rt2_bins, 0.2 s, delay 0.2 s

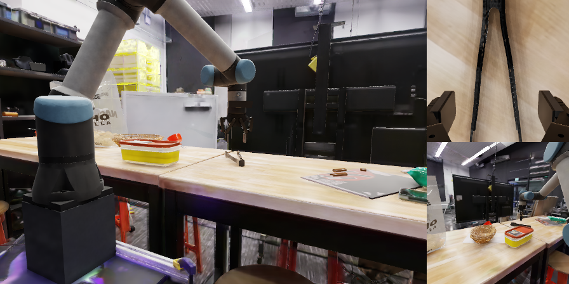R 602 -193 92, 1 0 -100, -54 84 -1, 62. Camera -383 -571 211, 89 44 -12, 44 -90 1

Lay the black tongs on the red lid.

0 125 125 117 128 128 128 69
